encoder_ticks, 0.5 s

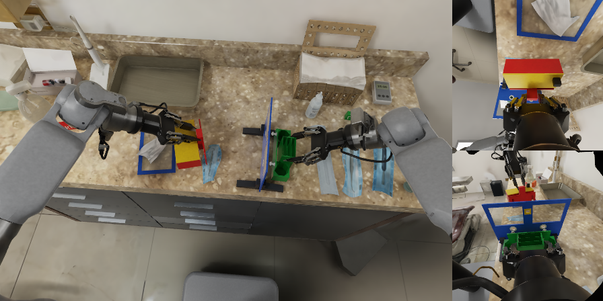R joints -102 -52 55 74 96 3 -71, 544 -128 88, 4 78 -63, 100 -5 0, 66. L joints 100 41 -74 -80 94 -22 -65, 541 135 145, 19 -74 -65, 97 25 0, 28. Camera 176 24 821, 43 3 -90, 8 -100 0
888,1457,2677,2894,3137,2085,1235,66,3183,2519,1201,1137,3122,1795,1306,28

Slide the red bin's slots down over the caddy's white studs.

888,1457,2677,2894,3137,2085,1235,24,3227,2611,1168,1186,3089,1829,1279,0
